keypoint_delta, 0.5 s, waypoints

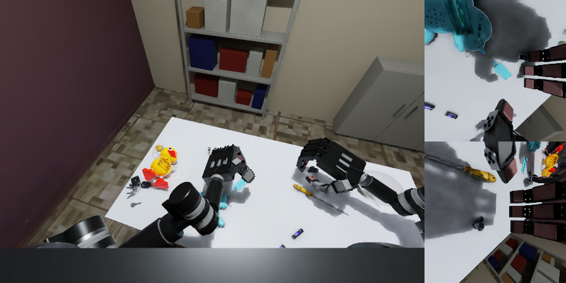R 377 656 382, -93 32 -17, -16 5 99, 37, tips -22 93 159, -33 127 156, -38 150 134, -35 168 107. L 132 661 371, 95 7 30, 25 -75 -61, 76, tips -27 -96 159, -10 -177 184, -16 -199 159, -7 -210 123. Base. Camera 738, 0 77 64, 100 0 0

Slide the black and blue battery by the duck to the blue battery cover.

R499499500501502504502501495t500500500i500500500m500500500r500500500 L560499515492506427530497431t499500500i501500500m500500500 B500500500
